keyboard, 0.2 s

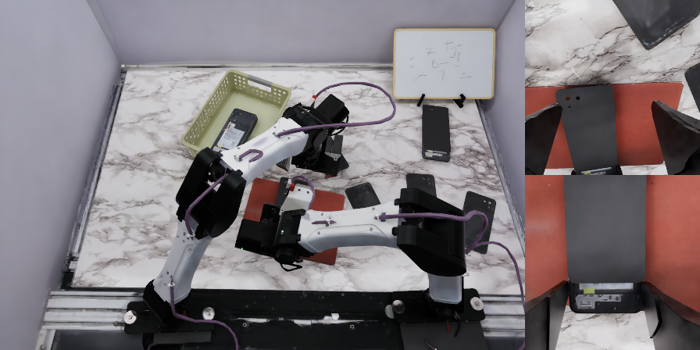R 32 897 334, 7 76 65, 97 9 -21, 76. L 94 860 496, 11 93 34, 97 -3 -23, 92. Camera 940, -2 87 49, 100 2 0

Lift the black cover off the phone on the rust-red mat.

R> f1 x14 L> f2
